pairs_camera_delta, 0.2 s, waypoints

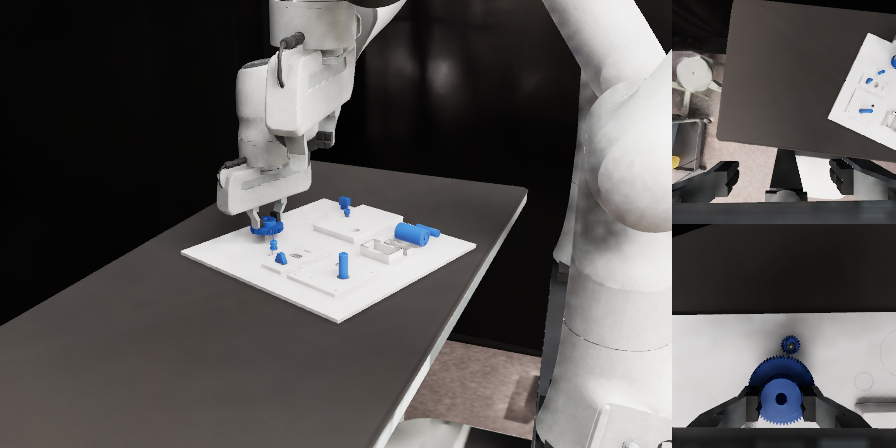R -127 -10 1342, 1 93 36, 68 -27 68, 32. L -25 -83 797, -1 93 36, 27 -35 90, 78. Camera 530, 0 -93 -37

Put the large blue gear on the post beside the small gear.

R: position x=-1 y=+2 z=+1 rotation rx=+0.0 ry=-0.2 rz=+0.1 grip=-32
